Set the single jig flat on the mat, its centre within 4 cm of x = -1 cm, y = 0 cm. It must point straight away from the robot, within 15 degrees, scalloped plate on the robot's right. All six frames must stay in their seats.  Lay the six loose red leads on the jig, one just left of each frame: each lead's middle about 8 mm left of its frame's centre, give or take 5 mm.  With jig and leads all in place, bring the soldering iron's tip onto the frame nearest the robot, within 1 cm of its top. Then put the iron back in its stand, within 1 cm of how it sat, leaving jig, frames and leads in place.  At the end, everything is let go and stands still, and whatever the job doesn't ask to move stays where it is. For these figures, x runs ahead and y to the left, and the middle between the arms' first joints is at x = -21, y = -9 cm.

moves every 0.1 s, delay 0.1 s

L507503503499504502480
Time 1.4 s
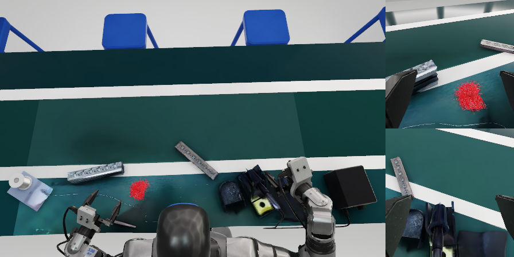C568 R563707302465561571592506539082e577699236 L430730283536526590593497464082e445740223

L513505506498507504480
L526510512496515510490
L536513516495521514500e487491494
L544516519494525517500e480488496
L549516521494527517500
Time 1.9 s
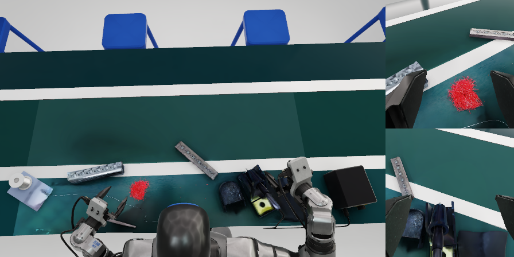C568 R563707302465561571592506539082e577699236 L438735287547537580585504448063e442739223

L550516522495528517500
L547518520495527519500
L545519518494526519500
L544519517495525520500
L541519516495524519500
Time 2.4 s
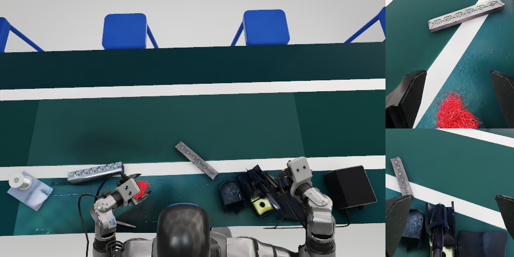C568 R563707302465561571592506539082e577699236 L459741296563558552552519417063e431734234

L538520515494523519500
L535520515494522519500e494480556
L534521514495521520500
L534522513495522521500
L533521514496522522500
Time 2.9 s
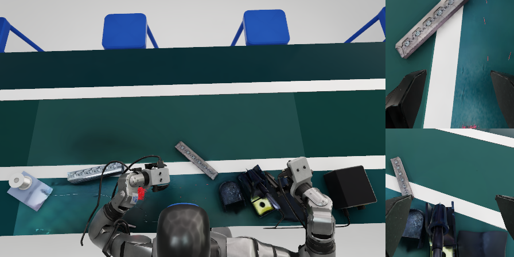C568 R563707302465561571592506539082e577699236 L477748303558578526511524404063e428726259

L532521514496523523500
L531520516497523524500
L529518518499523524500
L527516519500522523500
L525514520501521522500
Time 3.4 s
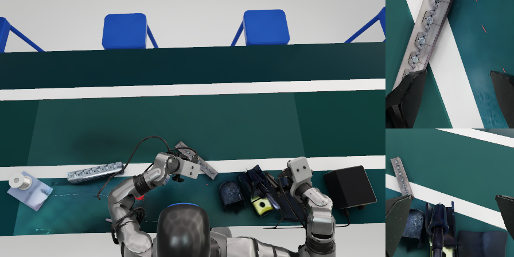C568 R563707302465561571592506539082e577699236 L494756309534594504467516407063e444719280

L524511521501521521500
L521508521502519520500e552475515
L519506521503518518500e555476507
L510502514502510511500
L502498510501503504500
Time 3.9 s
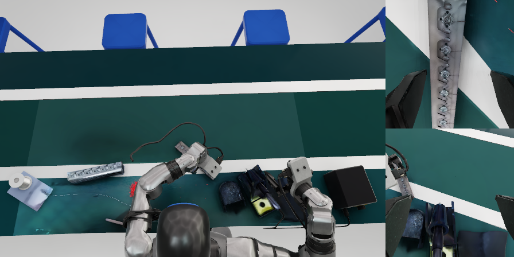C568 R563707302465561571592506539082e577699236 L505762315505600498436501423063e467711288

L499493508
L503491506
L505490505503501499500
L505490505503501499500
L504493504
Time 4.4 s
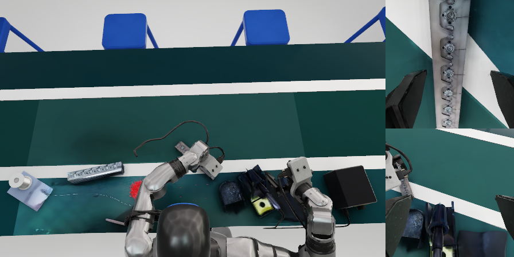C568 R563707302465561571592506539082e577699236 L505762317502600498435500424063e470711288

L502496502
L501498501
hold
hold
L495501508502500502500
L489504514504501505500
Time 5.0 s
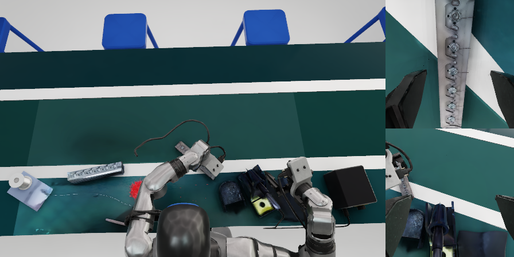C568 R563707302465561571592506539082e577699236 L505761317503600499435501424063e471710288

L487511515504501506500
L488517513504501506500
L492519508503500504500
L494521504
L494514502501500502460
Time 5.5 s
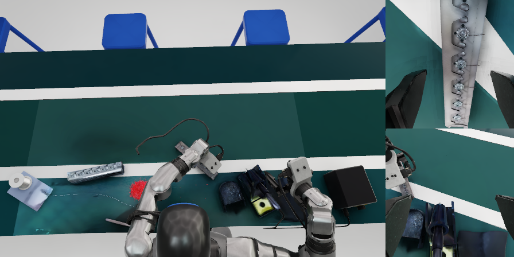C568 R563707302465561571592506539082e577699236 L503766322498600503434501425063e474710287

L494508502501500502460
L496504501500500502474
L497503501501500501489
L496503501501500501489
L497503501501500501488
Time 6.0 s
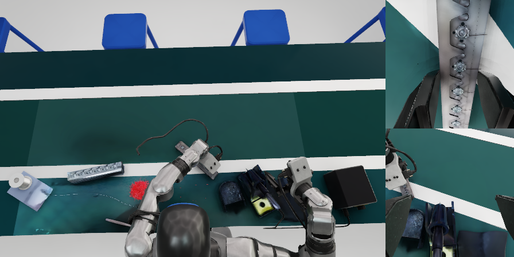C568 R563707302465561571592506539082e577699236 L502768322498600503434501425035e475711286

L497495500
L498487500
L494483495500506501490
L494482491500512500490
L489487484500521499490
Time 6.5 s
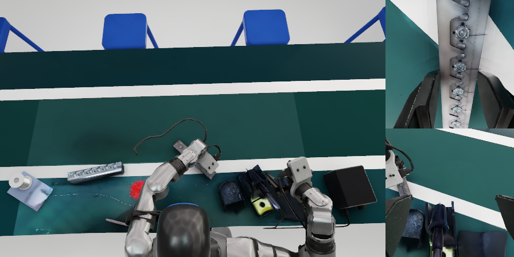C568 R563707302465561571592506539082e577699236 L500765322497600504432501426035e470711287

L488492478500528499490
L480495471500531500490e456491499
L478495467500532499490e456488496
L472496459499531499490
L471497454498531497490
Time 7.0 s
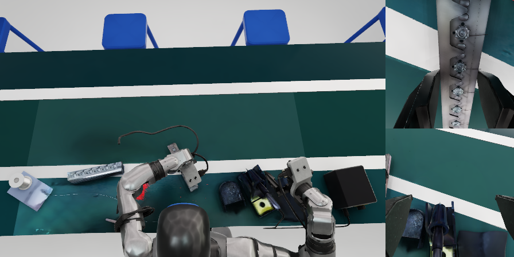C568 R563707302465561571592506539082e577699236 L487764312496600505410499456035e451708287

L469498454499529498490
L469498456500528498490
L479502466501523498490
L486507475501517498490
L496510487501510498490
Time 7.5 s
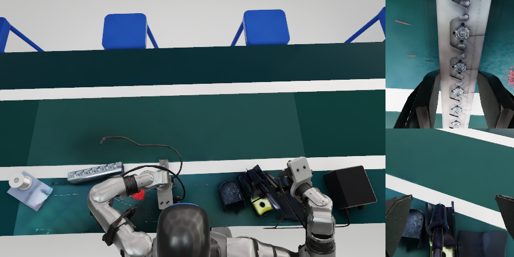C568 R563707302465561571592506539082e577699236 L472765295499600503400500491035e432704278

L498511495501504499490
L502509499
L502507501
L502505501
L501505501
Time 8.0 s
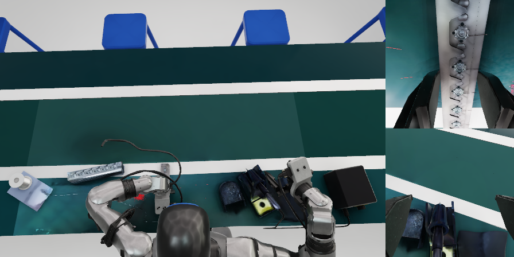C568 R563707302465561571592506539082e577699236 L471768292501600504400501498035e431705277

L500505501
L500505501
L500505501
L500505501
L500505501
L500505501
L500505501
L500504501
L500504501
L500505501
L501505501
L501502501500499500516
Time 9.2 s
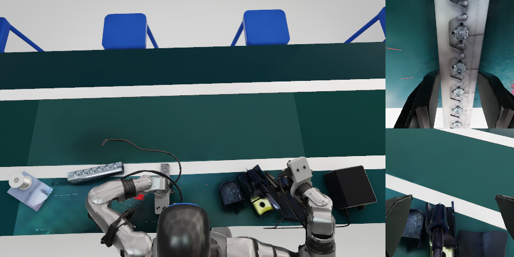C568 R563707302465561571592506539082e577699236 L471768292501600504400501499035e431706277

L500499501500498500516
L501497498499499499511
L501497498
L502485499
L502473499
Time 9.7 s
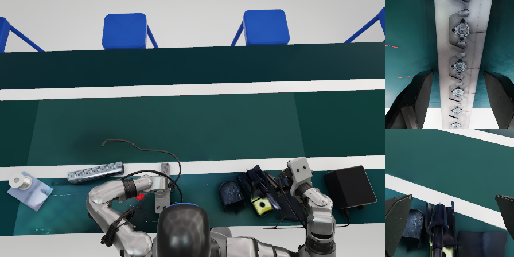C568 R563707302465561571592506539082e577699236 L471768293501600504400501497049e431706277

L510472496497492497500
L519478493494485494500
L526487493491477492500
L528493493491473491500
L529497493490471491468
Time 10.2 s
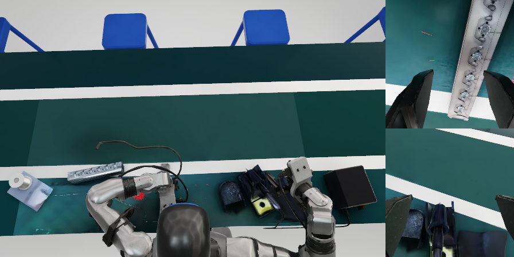C568 R563707302465561571592506539082e577699236 L477760292507600499403506478049e432704278

L528498493490470491468
L529498494490470490481
L529498495491470490500
L529497495491470490500
L529497496491470490500
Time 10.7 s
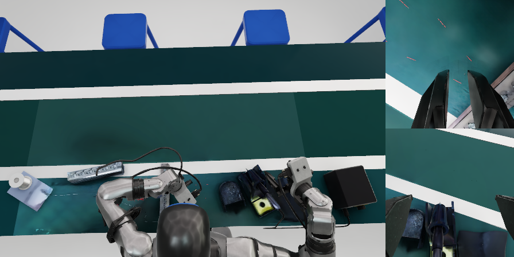C568 R563707302465561571592506539082e577699236 L490761289521597491423511437018e438710281

L528497496490470491500e515525499
L528497496490470491500e517527498
L527496498491469490500
L526495500492469491500
L525498498492472491500
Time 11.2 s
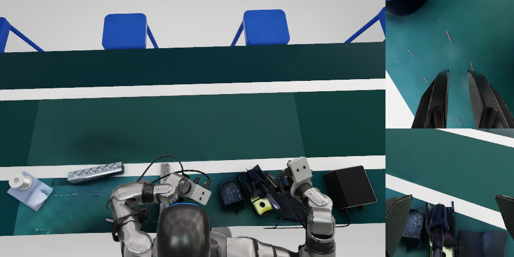C568 R563707302465561571592506539082e577699236 L502762286538592490460507409018e445721280

L523500499492473492500
L516507499494480494500
L510512501496486496500
L504509503499493498500
L503502503501497498500
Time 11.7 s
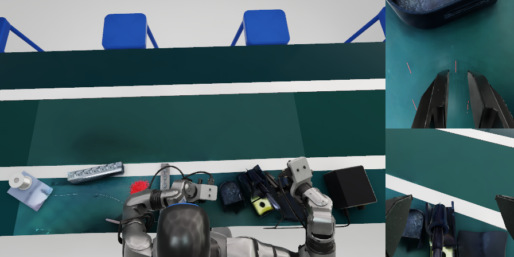C568 R563707302465561571592506539082e577699236 L510766285548588494490499401018e453731276

L502497502
L502497500
L502497499
L502497499
L502497499
L501498499
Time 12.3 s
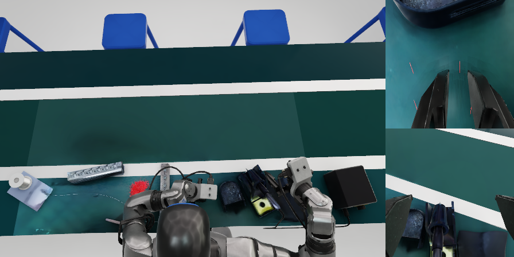C568 R563707302465561571592506539082e577699236 L510766286549587496492500400018e453732275

hold
hold
hold
hold
L500506499
L500513499
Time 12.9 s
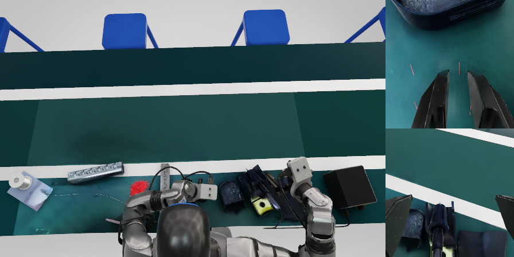C568 R563707302465561571592506539082e577699236 L511766285549587496492500400018e453732274

L499514499
L499511500
L499506501500500501483
L499504501500500501483
L498503500499500501495
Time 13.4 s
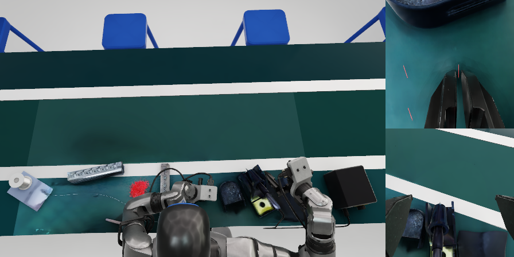C568 R563707302465561571592506539082e577699236 L511769285550586497491501400003e452733273

L498503499
L498503499
L498503499
L497489500
L497476500
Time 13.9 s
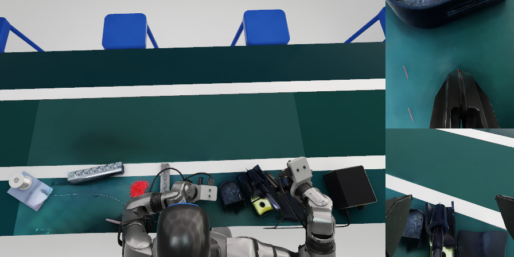C568 R563707302465561571592506539082e577699236 L511769285550587497492501400000e451733273

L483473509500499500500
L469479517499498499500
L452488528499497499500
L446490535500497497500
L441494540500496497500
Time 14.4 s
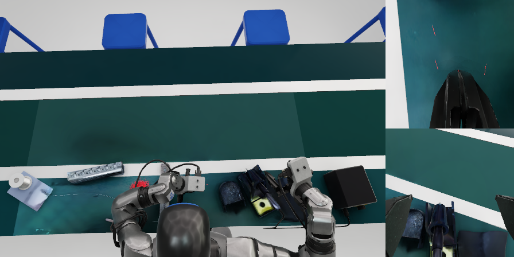C568 R563707302465561571592506539082e577699236 L497762293547588499496501400000e442726274

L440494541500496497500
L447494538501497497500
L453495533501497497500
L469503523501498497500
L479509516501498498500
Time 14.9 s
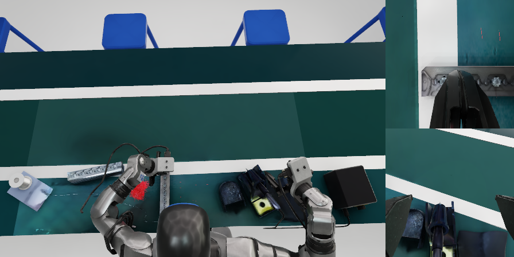C568 R563707302465561571592506539082e577699236 L472762309548588501502500400000e430719270

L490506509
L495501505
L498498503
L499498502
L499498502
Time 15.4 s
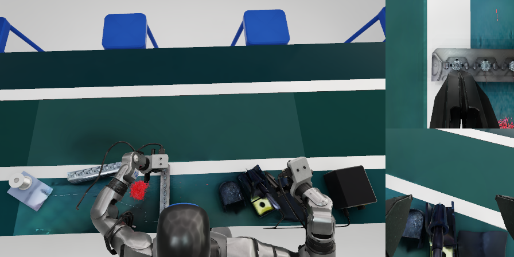C568 R563707302465561571592506539082e577699236 L469765311550587502503500400000e430720269

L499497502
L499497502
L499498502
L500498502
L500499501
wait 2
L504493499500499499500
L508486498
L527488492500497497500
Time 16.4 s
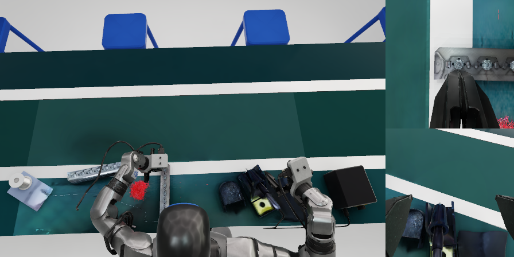C568 R563707302465561571592506539082e577699236 L469763312549587503505501400000e430720269

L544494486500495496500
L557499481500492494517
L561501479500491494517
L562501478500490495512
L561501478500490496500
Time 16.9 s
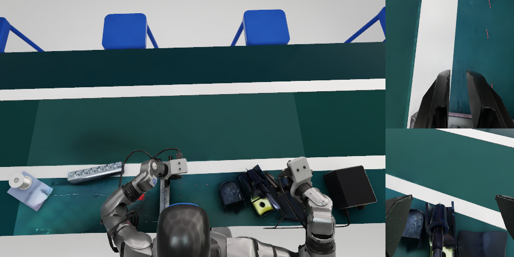C568 R563707302465561571592506539082e577699236 L491761306556582509514501401016e437726271

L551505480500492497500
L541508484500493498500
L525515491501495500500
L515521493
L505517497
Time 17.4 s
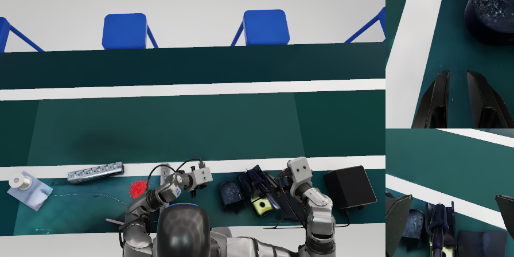C568 R563707302465561571592506539082e577699236 L511763299560579515525499403017e453735271

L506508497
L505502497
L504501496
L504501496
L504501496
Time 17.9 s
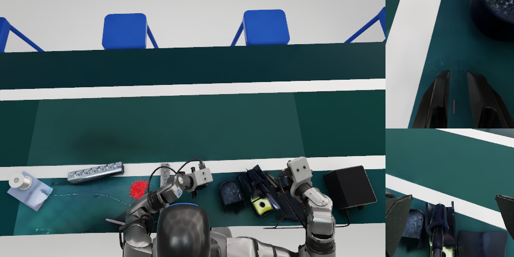C568 R563707302465561571592506539082e577699236 L511766299558580516526500403017e453736270

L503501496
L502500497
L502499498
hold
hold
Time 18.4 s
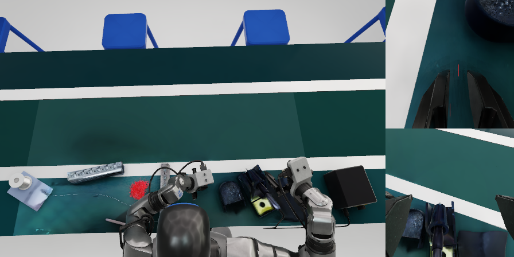C568 R563707302465561571592506539082e577699236 L512766298559580515525500403017e454737269

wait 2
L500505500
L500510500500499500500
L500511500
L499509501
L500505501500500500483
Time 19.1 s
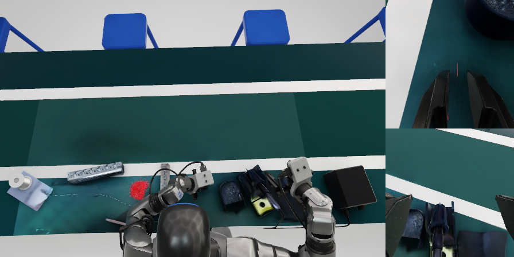C568 R563707302465561571592506539082e577699236 L512769298559579516525500403017e454737268

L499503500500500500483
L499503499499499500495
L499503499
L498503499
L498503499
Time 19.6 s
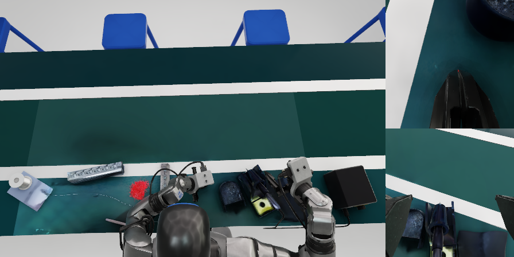C568 R563707302465561571592506539082e577699236 L512769298559579516526501403000e453738268

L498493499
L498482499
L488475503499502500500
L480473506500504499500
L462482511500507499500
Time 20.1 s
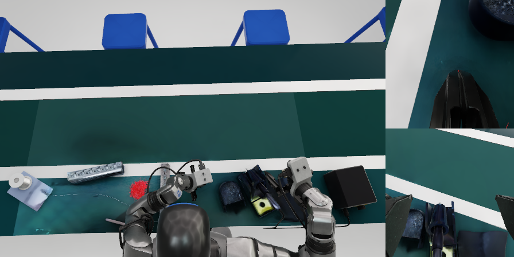C568 R563707302465561571592506539082e577699236 L509764299558580516526501403000e451735270

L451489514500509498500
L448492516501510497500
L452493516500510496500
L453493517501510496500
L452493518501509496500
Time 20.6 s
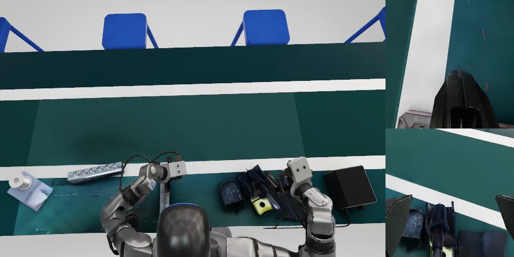C568 R563707302465561571592506539082e577699236 L486762305558581508515500401000e434726268

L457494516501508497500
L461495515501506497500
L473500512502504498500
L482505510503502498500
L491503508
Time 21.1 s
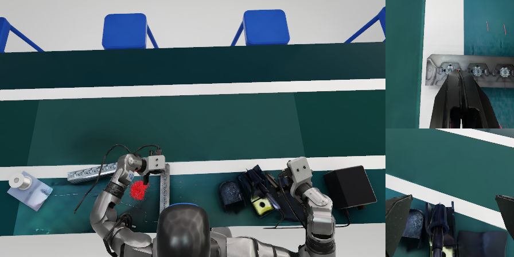C568 R563707302465561571592506539082e577699236 L470764310561579502505498400000e429722266

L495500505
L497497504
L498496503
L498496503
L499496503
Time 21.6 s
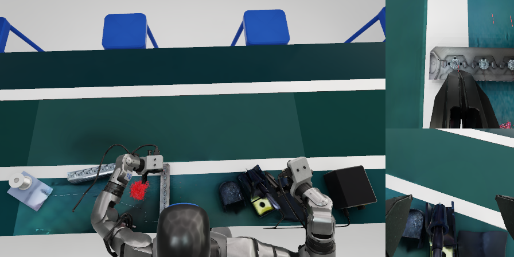C568 R563707302465561571592506539082e577699236 L468765311561579502504500400000e429722266

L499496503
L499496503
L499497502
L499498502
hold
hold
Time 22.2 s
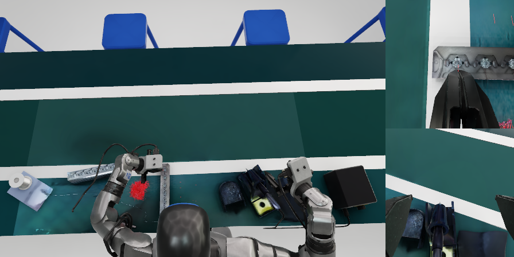C568 R563707302465561571592506539082e577699236 L468764312561579503504500400000e429722266

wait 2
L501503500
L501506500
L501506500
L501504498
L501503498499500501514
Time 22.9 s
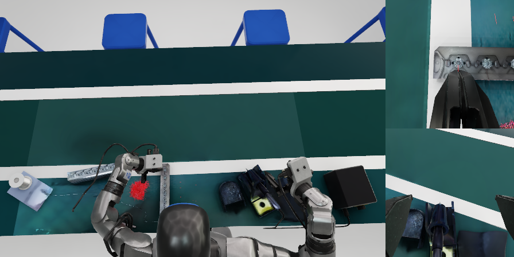C568 R563707302465561571592506539082e577699236 L468765312562578503504500400000e430722267

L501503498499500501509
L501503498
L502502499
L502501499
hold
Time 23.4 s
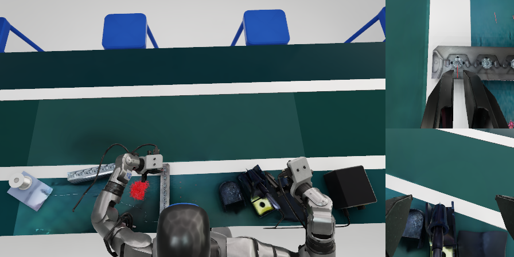C568 R563707302465561571592506539082e577699236 L468765311561579502504500400009e430722267

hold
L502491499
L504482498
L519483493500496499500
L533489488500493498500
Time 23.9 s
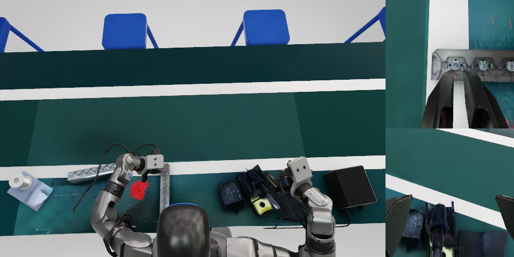C568 R563707302465561571592506539082e577699236 L469763311560580503505500400009e429722267

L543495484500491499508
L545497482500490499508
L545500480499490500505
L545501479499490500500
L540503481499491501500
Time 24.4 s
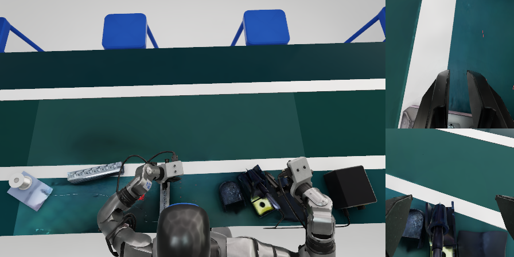C568 R563707302465561571592506539082e577699236 L489761304561578512518501402016e434727266

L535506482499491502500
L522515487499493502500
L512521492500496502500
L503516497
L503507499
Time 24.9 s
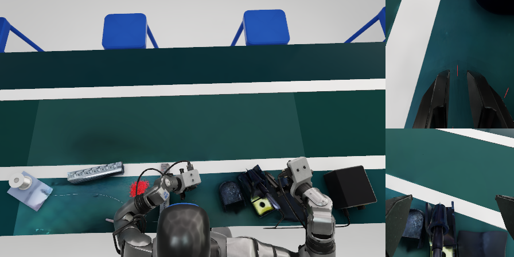C568 R563707302465561571592506539082e577699236 L501765298560579517527500404016e444735266

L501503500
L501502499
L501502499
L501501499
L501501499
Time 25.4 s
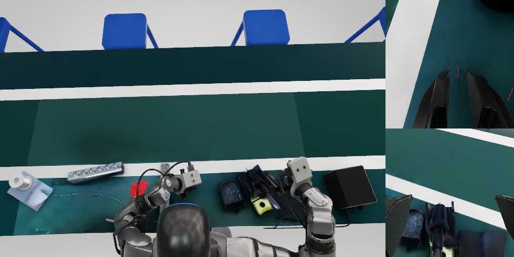C568 R563707302465561571592506539082e577699236 L501766298559579517527500404016e444736266

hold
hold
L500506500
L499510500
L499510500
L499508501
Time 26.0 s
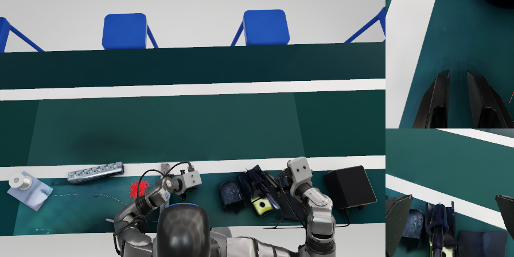C568 R563707302465561571592506539082e577699236 L501768297559579516527500404016e444736265

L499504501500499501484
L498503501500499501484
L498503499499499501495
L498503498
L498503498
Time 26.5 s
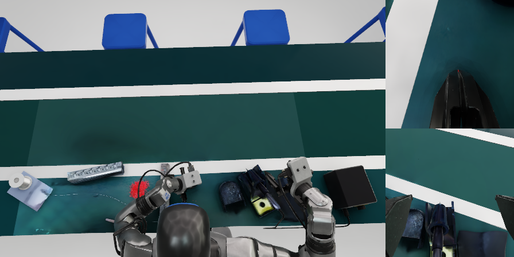C568 R563707302465561571592506539082e577699236 L502769298560578518528501404000e443736265

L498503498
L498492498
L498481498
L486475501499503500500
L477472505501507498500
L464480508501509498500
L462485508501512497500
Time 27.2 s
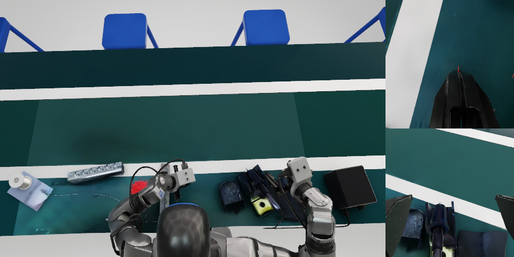C568 R563707302465561571592506539082e577699236 L493764299557581515526500403000e438732266

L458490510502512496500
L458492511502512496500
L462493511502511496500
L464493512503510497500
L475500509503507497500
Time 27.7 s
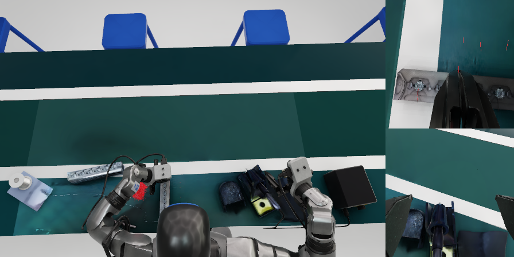C568 R563707302465561571592506539082e577699236 L474762302560580504510498400000e427723261

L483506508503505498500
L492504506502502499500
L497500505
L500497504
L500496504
